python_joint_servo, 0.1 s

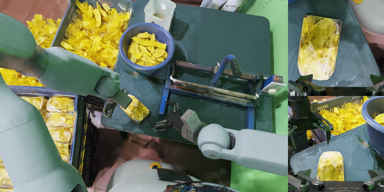R joints 2 40 -73 128 73 -20 30, 347 50 180, 41 63 -66, 82 -57 -4, 103. L joints 124 60 -48 -110 -39 15 23, 362 223 85, 1 -3 -100, -89 45 -3, 103. Camera 110 63 1027, 33 5 -94, 16 -99 0
right.servo_j([0.029, 0.690, -1.267, 2.233, 1.277, -0.354, 0.530])
right.gripper.move(0.103)
left.servo_j([2.170, 1.039, -0.842, -1.923, -0.679, 0.270, 0.402])
left.gripper.move(0.103)

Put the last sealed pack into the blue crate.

right.servo_j([0.029, 0.691, -1.268, 2.234, 1.278, -0.352, 0.530])
left.servo_j([2.209, 1.102, -0.884, -1.885, -0.683, 0.272, 0.417])
